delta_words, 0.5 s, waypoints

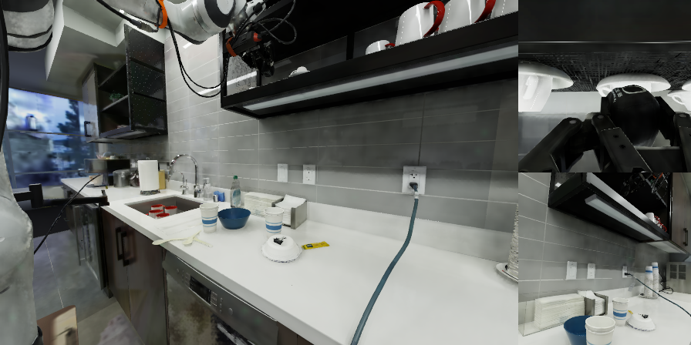R 34 -357 734, 52 46 72, -81 -1 59, 44. Camera 359, 0 9 100, 100 0 0

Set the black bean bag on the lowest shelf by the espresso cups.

R right 4 up 6 away 3 tipright 1 close 40
